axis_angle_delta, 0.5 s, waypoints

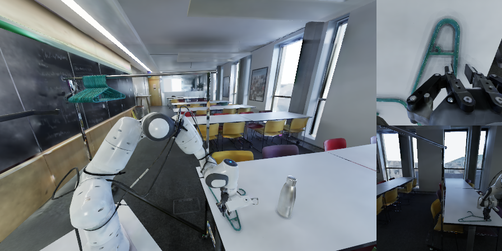R -289 -512 26, 0 0 -100, 52 86 0, 30. Camera -514 35 732, 65 -70 -28, -74 -67 -3

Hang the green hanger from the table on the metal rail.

position: -0.2 -0.3 -1.4; rotation: -0.53 -0.08 0.84 0.4; gripper: 3.0
